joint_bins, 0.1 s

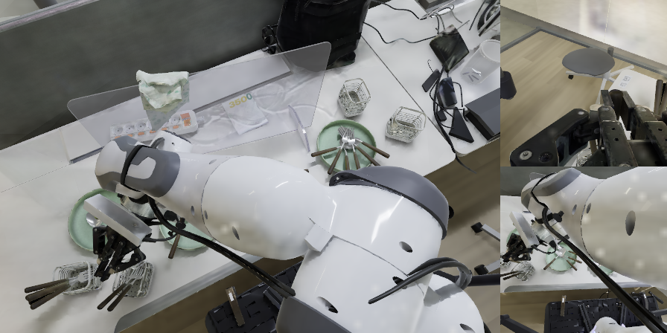R joints 22 7 8 -131 73 108 42, 328 438 308, -46 79 -41, 86 51 3, 15. Camera 138 173 1039, 34 -17 -92, -45 -89 0

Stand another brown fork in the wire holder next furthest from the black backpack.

129 129 129 128 131 129 127 0
